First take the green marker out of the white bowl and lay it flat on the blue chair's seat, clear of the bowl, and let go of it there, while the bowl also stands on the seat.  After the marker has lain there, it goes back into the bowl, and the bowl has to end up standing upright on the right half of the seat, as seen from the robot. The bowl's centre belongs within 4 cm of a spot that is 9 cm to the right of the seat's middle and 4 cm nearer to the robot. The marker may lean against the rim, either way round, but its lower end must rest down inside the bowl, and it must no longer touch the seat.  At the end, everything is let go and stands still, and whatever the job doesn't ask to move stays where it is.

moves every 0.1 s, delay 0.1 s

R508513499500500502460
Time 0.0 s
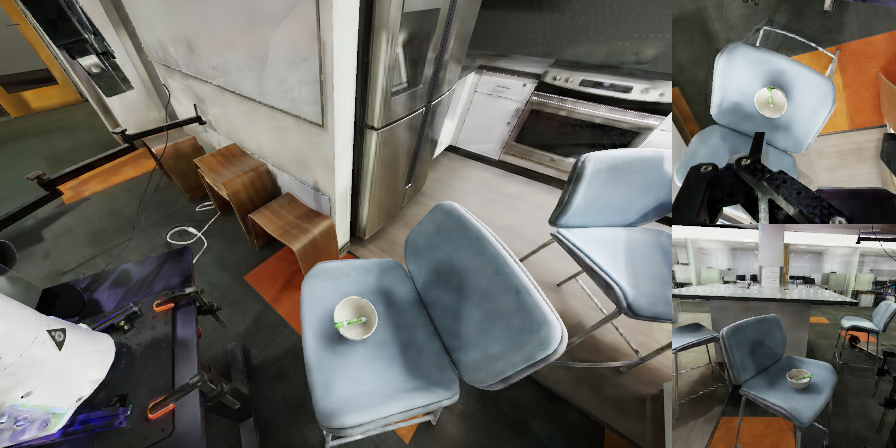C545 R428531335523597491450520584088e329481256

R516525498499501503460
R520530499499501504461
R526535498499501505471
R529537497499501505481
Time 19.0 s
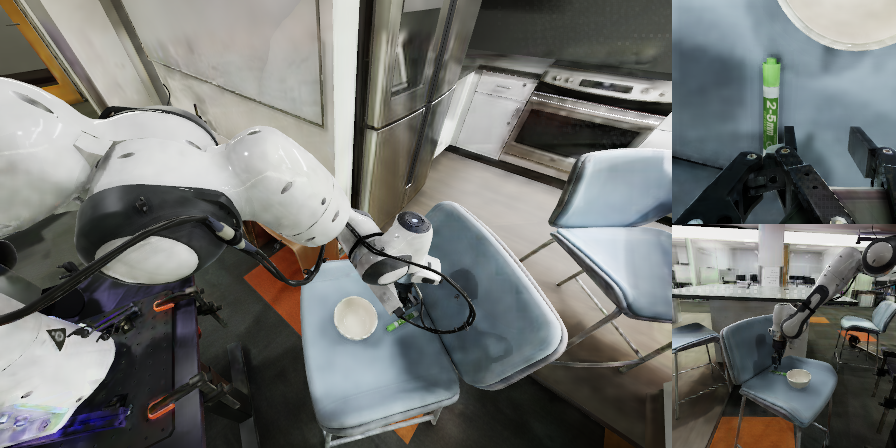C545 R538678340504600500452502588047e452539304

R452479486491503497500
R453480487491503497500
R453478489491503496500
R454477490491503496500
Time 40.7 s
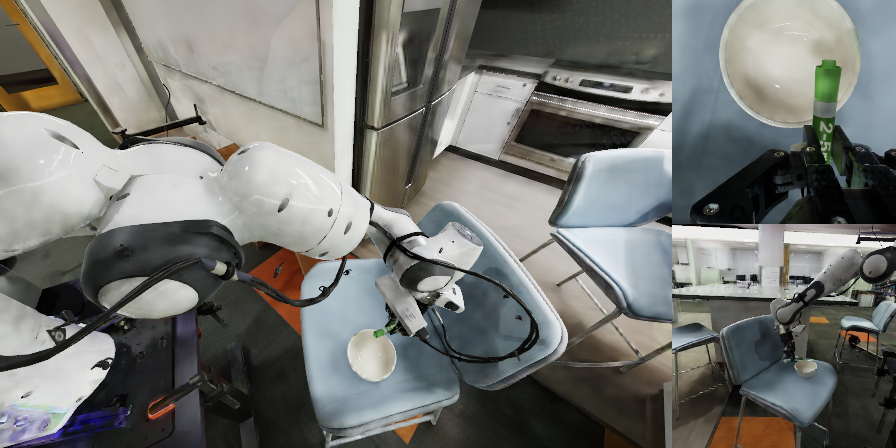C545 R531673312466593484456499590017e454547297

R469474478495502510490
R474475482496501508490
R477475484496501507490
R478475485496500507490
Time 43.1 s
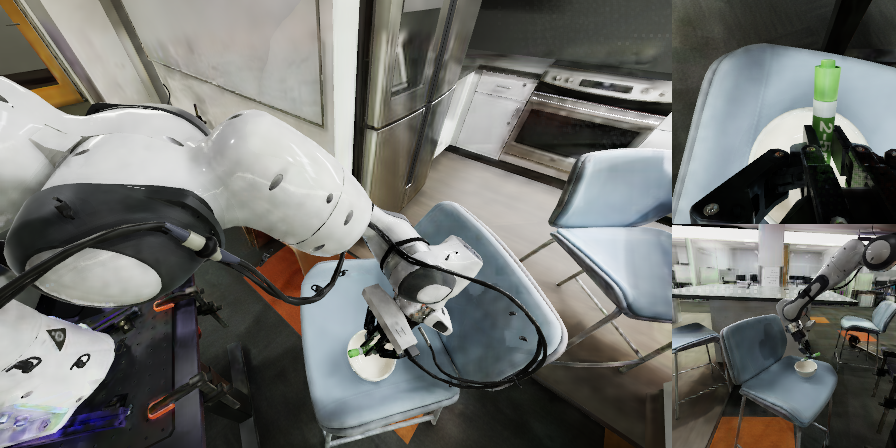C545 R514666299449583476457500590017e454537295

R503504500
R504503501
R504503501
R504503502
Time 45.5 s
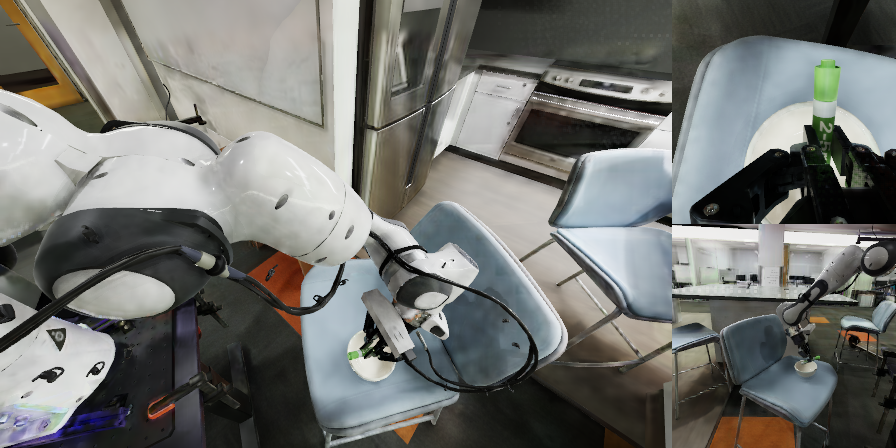C545 R514673299449583477458500591017e455543295

R505521500
R506518500500499500490
R505516500
R504514500
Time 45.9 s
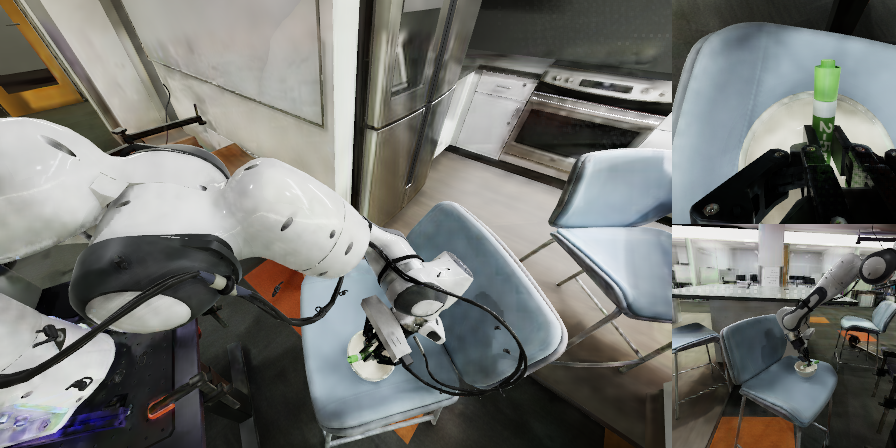C545 R515679300450583477458500591017e455550295

R502511499
R501509499
R500508499
R500507499
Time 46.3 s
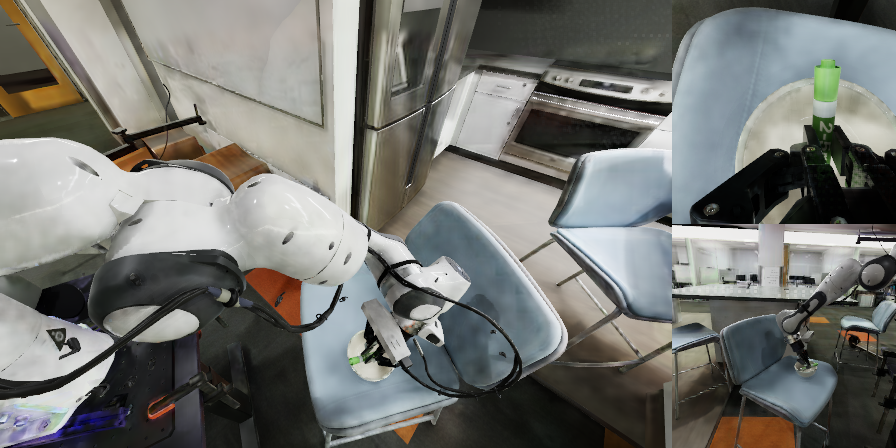C545 R516683300450584477458500591017e454555295

R499504499
hold
hold
hold
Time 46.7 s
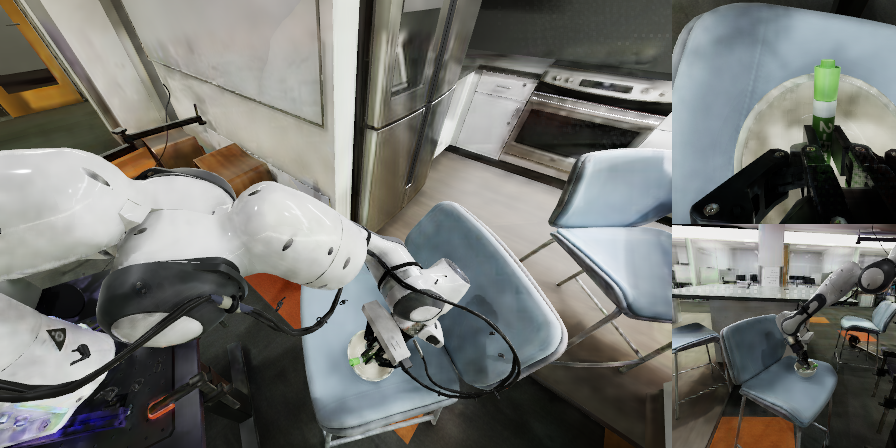C545 R516684300450584477459501591017e454557295

hold
hold
hold
hold
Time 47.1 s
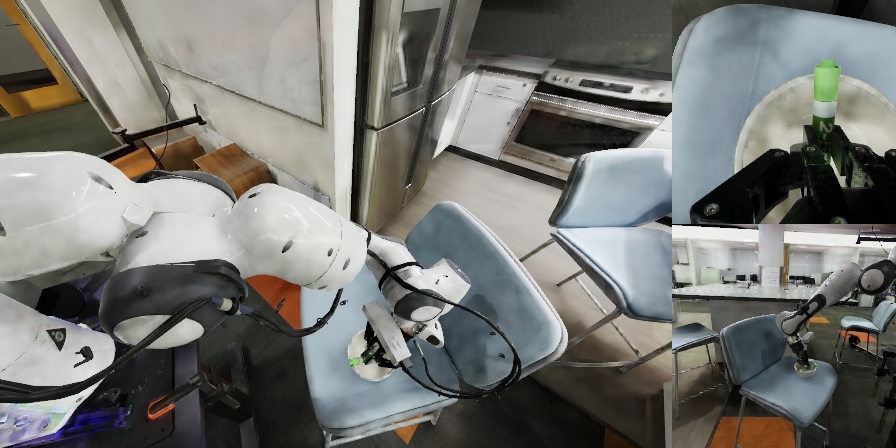C545 R516684299449583477459500591017e454558295

R499499500500499501534
R499499500500499501534
R500499500500499500534
R500499500500500500524
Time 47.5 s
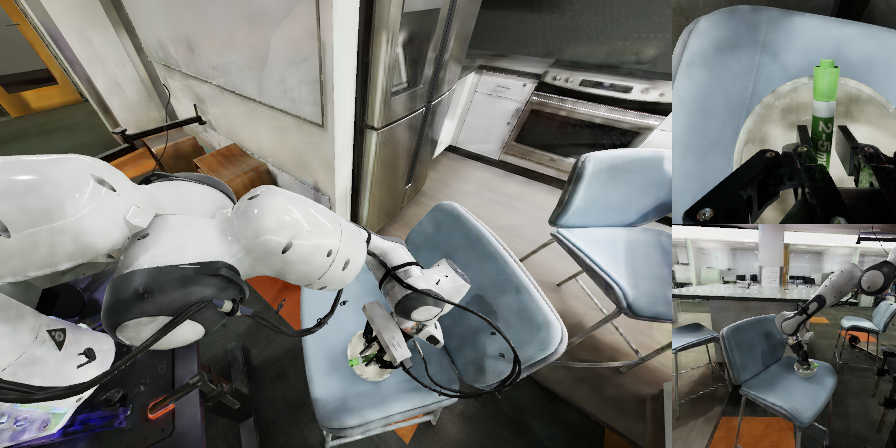C545 R515684300449583476458500591036e454559295

R501499500500500500514
R501499500500500500505
hold
hold
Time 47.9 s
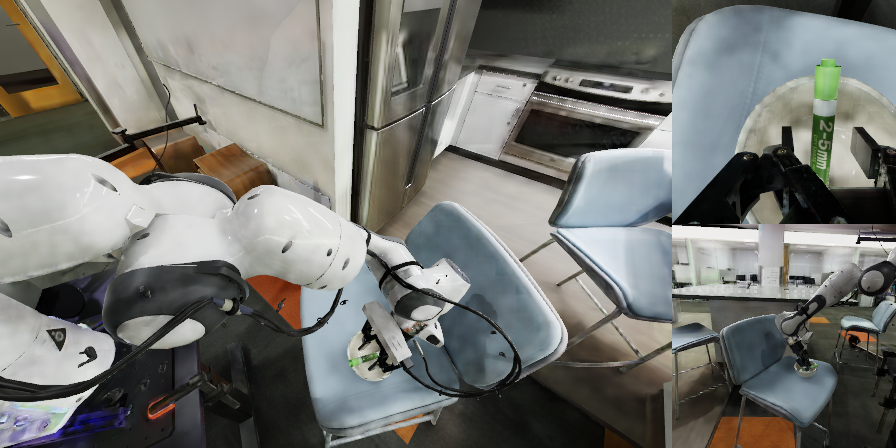C545 R516684299449583476457500590050e453559295

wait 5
R506484503
R512468506
R518450509
R522436512
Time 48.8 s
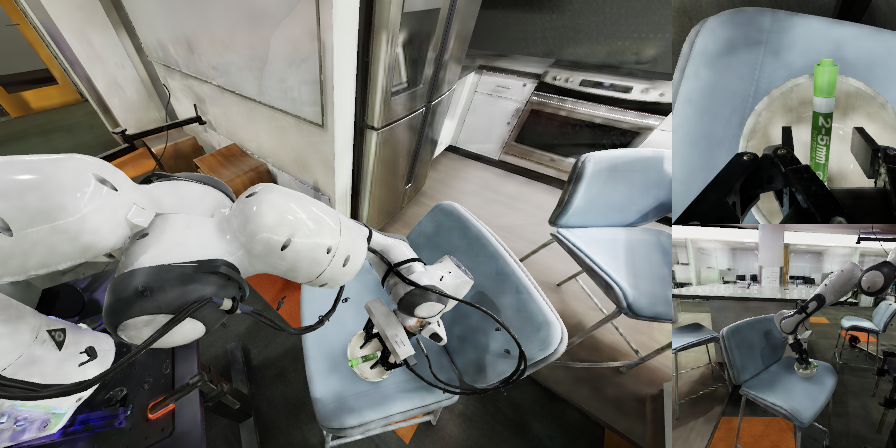C545 R518679300449582475457501590050e454557295

R524429513
R523427513
R515449510
R507472506
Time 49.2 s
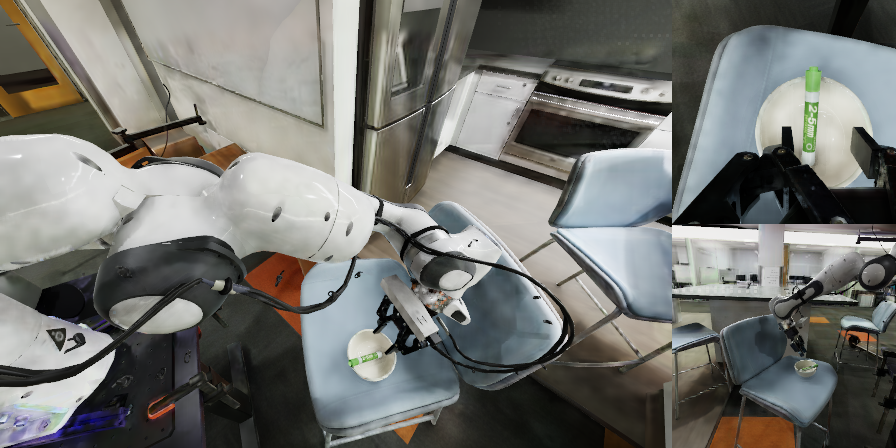C545 R526658304450582474457502590050e454553296

R501491503
R497500501
R497501501
R498501502
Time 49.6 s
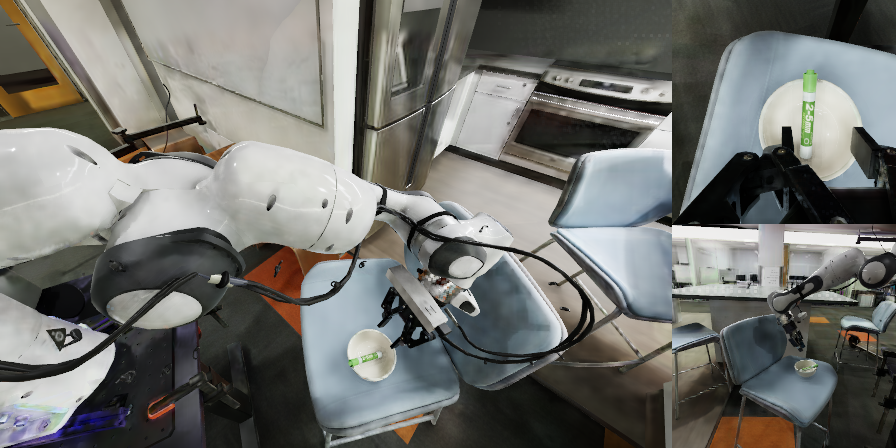C545 R527656304449582474457502590050e454552297

R498500501
hold
hold
hold
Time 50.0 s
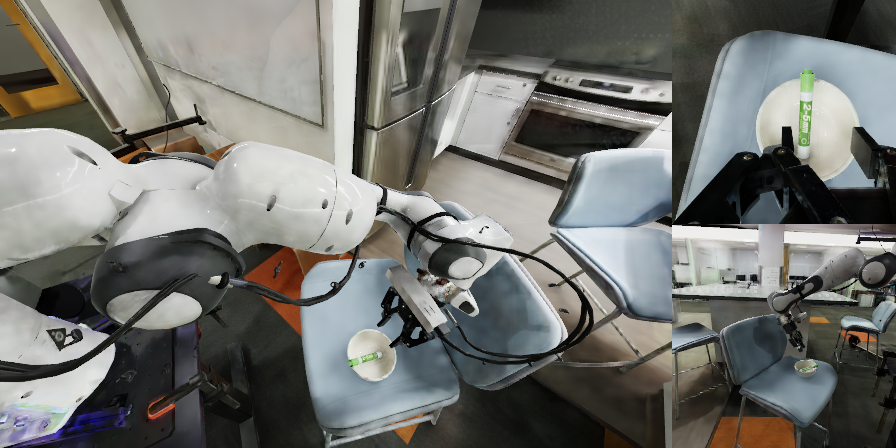C545 R526656304449582475457500590050e454552297

hold
hold
R500499502
R501499502
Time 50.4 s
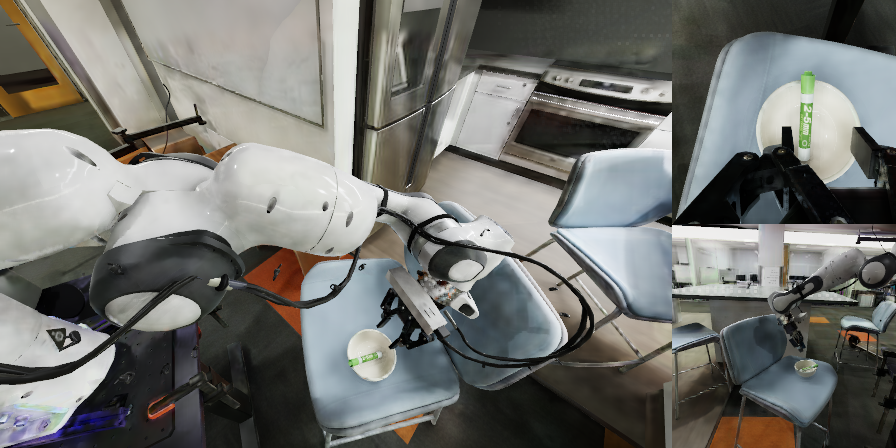C545 R526656304449582476457500591050e454552296

R501498502
R501498502
R501499501
hold
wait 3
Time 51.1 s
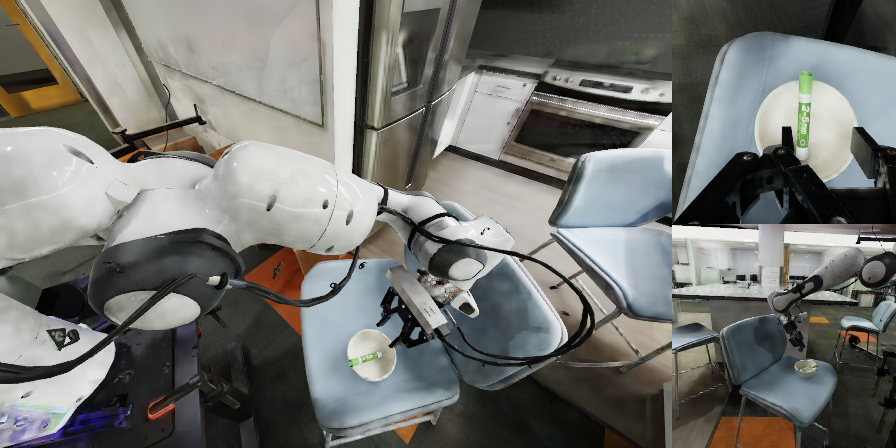C545 R526656304449582476457500590050e454552296

hold
hold
hold
hold
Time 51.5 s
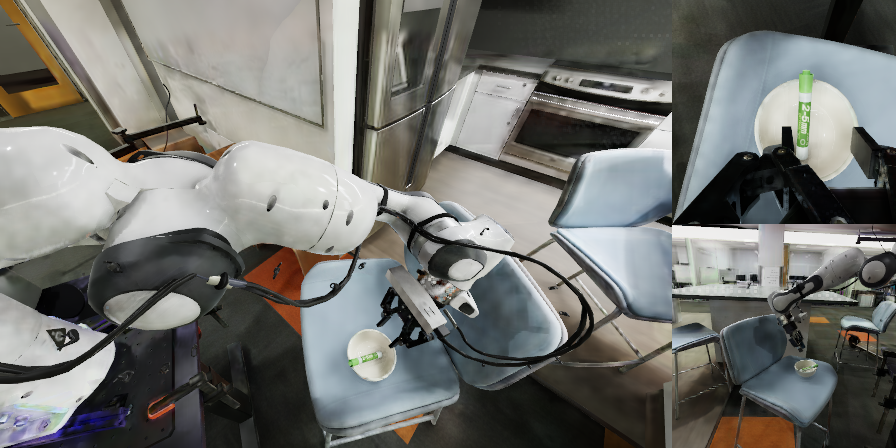C545 R526656304449582476457500590050e454552296

hold
hold
hold
hold
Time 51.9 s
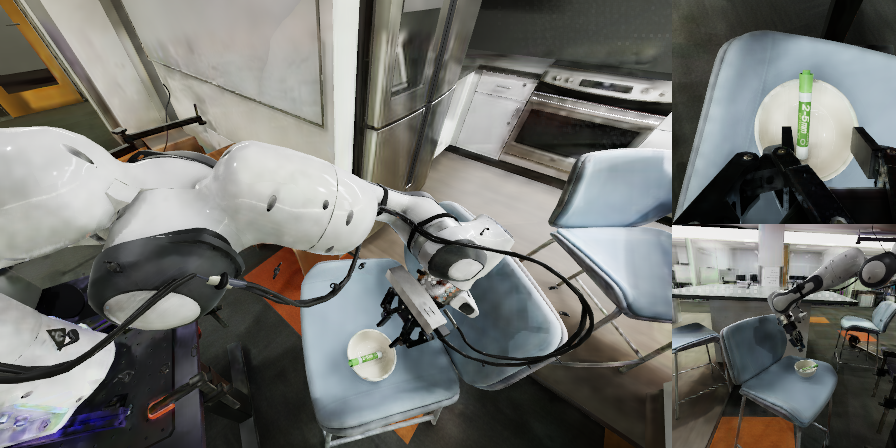C545 R526656304449583476457500590050e454552296

hold
hold
hold
hold
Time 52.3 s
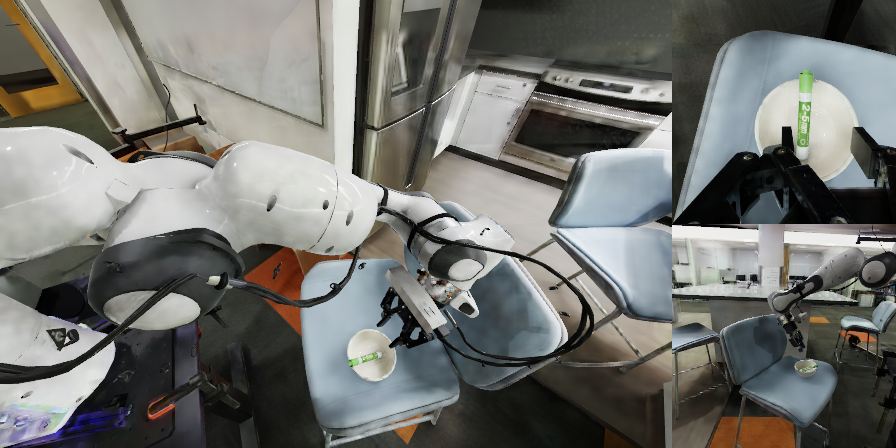C545 R526656304449583476457500590050e454552296

done
